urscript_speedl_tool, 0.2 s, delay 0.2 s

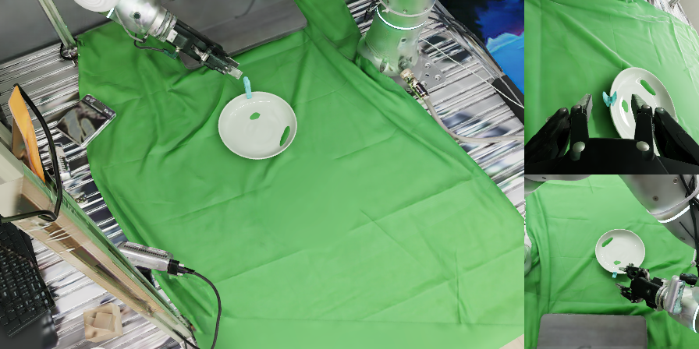R -69 911 718, 79 59 -17, 19 -50 -85, 48. Camera 1007, -1 90 43, 100 1 0

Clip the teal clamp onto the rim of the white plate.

speedl(in_tool([0.019, 0.002, -0.050, -0.01, 0.00, -0.01]), a=5)
rq_move(123)
